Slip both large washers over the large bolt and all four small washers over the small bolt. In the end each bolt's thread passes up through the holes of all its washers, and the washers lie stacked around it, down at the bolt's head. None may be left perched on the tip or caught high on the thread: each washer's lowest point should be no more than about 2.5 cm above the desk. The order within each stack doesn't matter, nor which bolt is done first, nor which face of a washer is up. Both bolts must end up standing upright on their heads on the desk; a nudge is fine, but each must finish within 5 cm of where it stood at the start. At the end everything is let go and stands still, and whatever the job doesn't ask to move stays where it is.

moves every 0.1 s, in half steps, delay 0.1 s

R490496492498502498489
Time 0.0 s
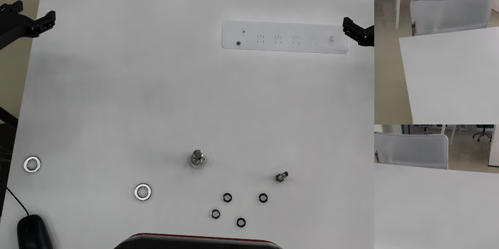C574 R586661350480556581597502523062e577621236 L430662353526558577595500468062e430621241

R479490484494506499490
R448492461486510499493
R427494442481514497500e449520467
R403504426475518496500e464518458
R403510416471522495500
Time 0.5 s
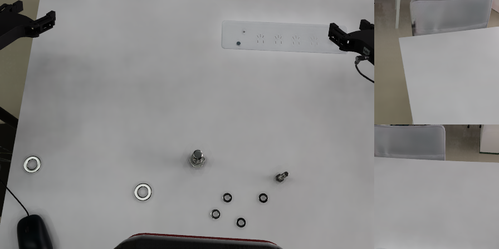C574 R574658341488564576599504513052e570623233 L430662353526558577595500468062e430621241

R403512414471524495500
R405514415471524495500e554480539
R406514417469524495500e580454593
R418512419468524492500
R411510425469522495500
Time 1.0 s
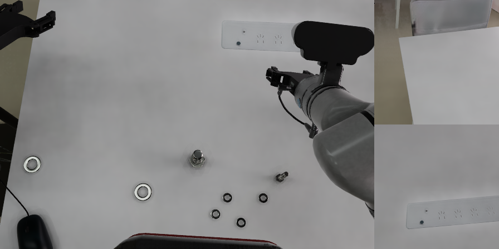C574 R547662319503583556599505488052e573620239 L430662353526558577595500468062e430621241

R392516422468524504500
R388520419467524508500
R386520419467524510500
R392522420469522510500
R394524420471522509500
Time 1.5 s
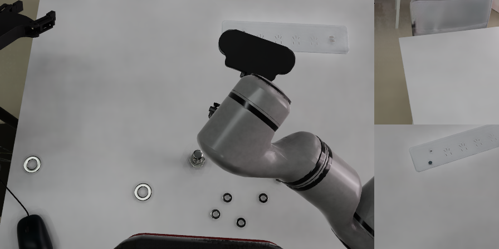C574 R519668296509597524592502460052e554611256 L430662353526558577595500468062e430621241

R392528422470522514500
R393528424472522515500
R395532424472522515500
R394536422475522517500
R402540428477522518500
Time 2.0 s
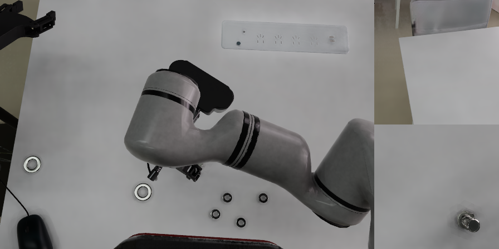C574 R495676278500600500581500441052e545602263 L430662353526558577595500468062e430621241

R409542433479520518500
R430544452482518515500
R445544465484514515500
R473536485490512510500
R491524497495508507500
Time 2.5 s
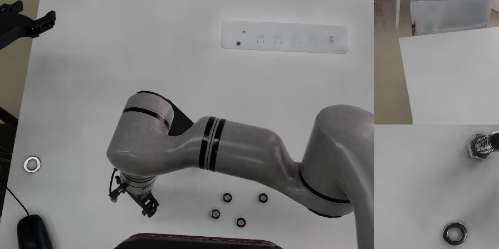C574 R477688265484597485570500428052e541598265 L430662353526558577595500468062e430621241

R500514500e505494507
R502506500e499488508
R499498506
R501500504
hold
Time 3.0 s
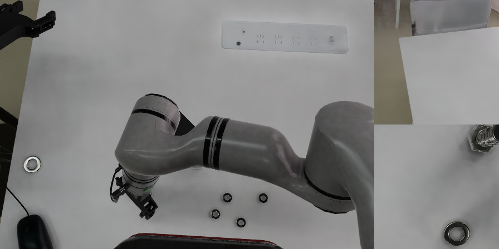C574 R477690264482597484568500427052e542597266 L430662353526558577595500468062e430621241

hold
R506502511500500500492
R512506522500500500492
R512516524500502500495
R507526519e492492501
R503526508e488492500
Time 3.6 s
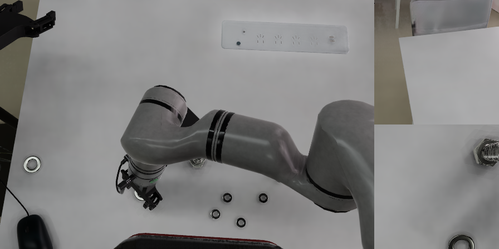C574 R479692268482597484568500427045e542597266 L430662353526558577595500468062e430621241

R499520504
R500514500
R497510494
R499506496
R499502496e492492501
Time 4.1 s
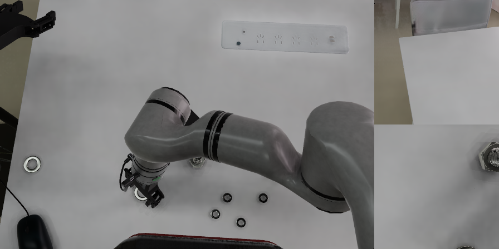C574 R479696270482597484568501427045e541597266 L430662353526558577595500468062e430621241

Re494492503
hold
hold
hold
hold
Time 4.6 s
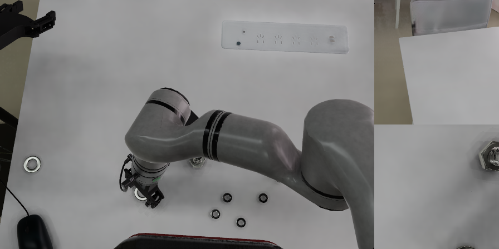C574 R479696269482597484568501427045e540596266 L430662353526558577595500468062e430621241

R500502500
R498504502
R498506502
R498504498
R498504498e488488502
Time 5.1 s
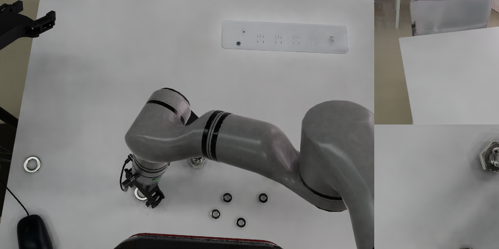C574 R479697269482597484568500427045e540596266 L430662353526558577595500468062e430621241

R498504500e489486504
R499502506
R501504506
R500504502
R500506500
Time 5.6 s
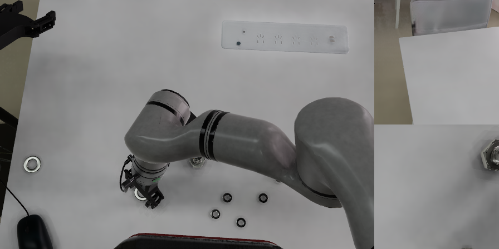C574 R479698269482597484568501427045e539594266 L430662353526558577595500468062e430621241

R500506500
R500506500e490492500
R500504498e488490502
R499502504
R499504506
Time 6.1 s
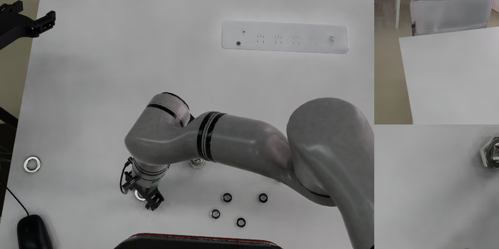C574 R479699269482597484568500427045e538594266 L430662353526558577595500468062e430621241

R501504504
R500500500
hold
hold
hold
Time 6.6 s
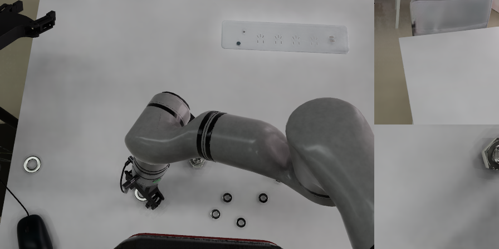C574 R479700269482597484568500427045e538594266 L430662353526558577595500468062e430621241

hold
R501502504500500498495
R501504504500500498495
R500504502500498500492
R502504500500498500492
R502504500500500500492
